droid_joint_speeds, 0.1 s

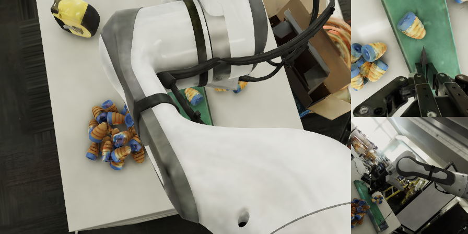R joints 7 47 1 -73 -1 120 20, 740 100 38, -1 0 -100, 22 98 0, 13. Camera 462 148 700, 26 -2 -97, -8 -100 0

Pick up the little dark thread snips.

[0.00, -0.01, 0.01, -0.06, 0.00, 0.04, 0.01, 0.97]
